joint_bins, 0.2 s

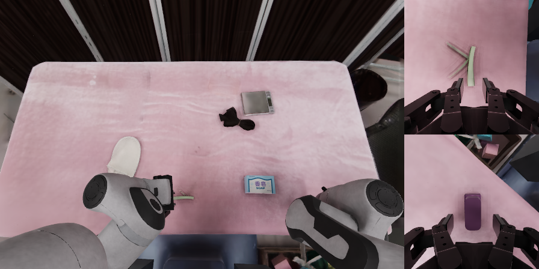R joints -29 -10 7 -172 3 163 70, 287 -371 74, 0 -1 -100, -64 76 -1, 58. L joints -10 -2 -23 -165 -82 164 83, 300 79 61, 6 -35 -93, -99 -14 -1, 30. Camera 223 -26 854, 36 1 -93, 4 -100 0

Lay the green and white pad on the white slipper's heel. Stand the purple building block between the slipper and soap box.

125 145 127 130 117 143 133 172 127 141 127 136 108 134 147 88
